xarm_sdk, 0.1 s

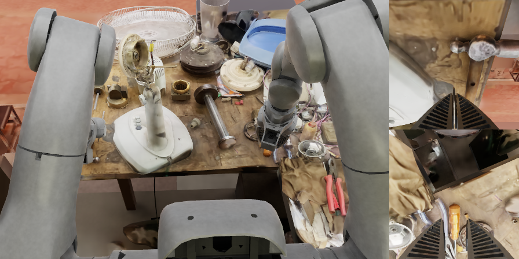R 495 -233 78, 25 -12 -96, 41 91 0, 37. L 578 306 40, 59 0 -81, 0 100 0, 4. Camera -121 36 868, 65 -4 -76, -4 -100 1
right.set_servo_cartesian([495.0, -233.1, 77.8, 180.0, 16.2, 155.5])
right.set_gripper_position(261)
left.set_servo_cartesian([578.1, 305.8, 40.0, 179.9, 36.2, 179.9])
left.set_gripper_position(26)

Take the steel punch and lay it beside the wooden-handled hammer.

right.set_gripper_position(268)
left.set_servo_cartesian([581.2, 304.0, 26.5, 180.0, 36.1, 179.9])
left.set_gripper_position(0)
